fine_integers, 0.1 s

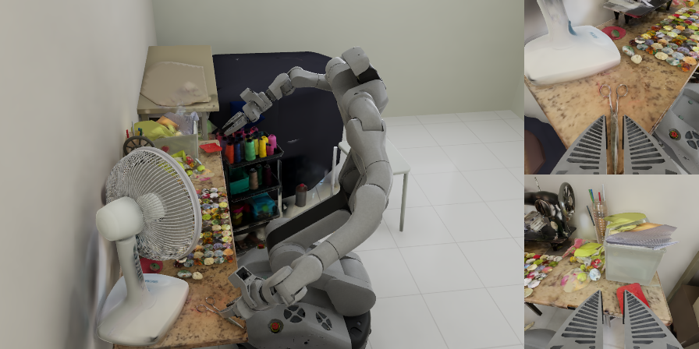R 283 -427 132, 81 15 -57, 18 -98 0, 35. L 348 533 40, 46 -46 -76, -70 -71 0, 27. Base. Camera 364 1553 1238, -10 -82 -56, -99 12 0
28263,-42692,13234,-27022,-2391,-14095,3457,34837,53324,4012,25160,-10362,9337,2671,0,0,0

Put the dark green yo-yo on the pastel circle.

28254,-42689,13209,-27025,-2394,-14091,3578,34743,53189,6112,25216,-10305,9441,3042,-1,0,-5
